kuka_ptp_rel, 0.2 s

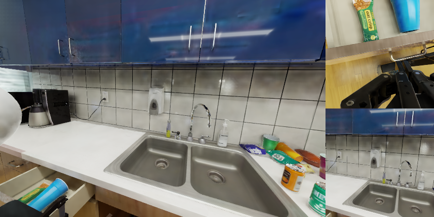R joints 62 27 17 -135 -51 136 -50, 139 403 183, 37 -27 -89, -20 -96 21, 6. Camera 16 -326 598, 95 25 -17, 27 -96 6

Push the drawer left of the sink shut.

PTP_REL {A1 5.19, A2 8.33, A3 -4.42, A4 4.78, A5 -6.36, A6 0.55, A7 9.41}
GRIP(0.5)
